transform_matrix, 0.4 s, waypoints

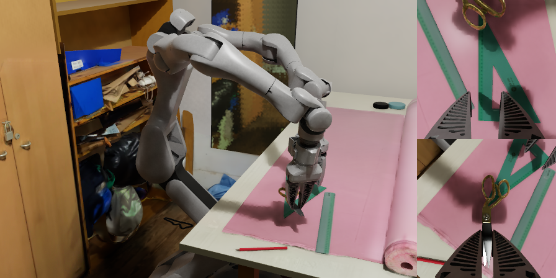R 329 -349 93, -11 23 -97, 90 44 1, 20. L 363 -94 66, 1 0 -100, -90 43 -1, 63. Base. Camera 392 -1767 820, -22 91 -34, 97 24 0
right matrix: -0.430 0.896 -0.108 0.329 0.866 0.444 0.230 -0.349 0.254 0.005 -0.967 0.093; gripper: 0.020
left matrix: -0.426 -0.904 0.009 0.363 -0.905 0.426 -0.003 -0.094 -0.002 -0.010 -1.000 0.066; gripper: 0.063
base: 0.000 0.000 0.000

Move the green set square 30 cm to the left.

right gripper: 0.001
left matrix: -0.428 -0.904 0.006 0.361 -0.904 0.428 0.002 -0.095 -0.004 -0.004 -1.000 0.063; gripper: 0.064
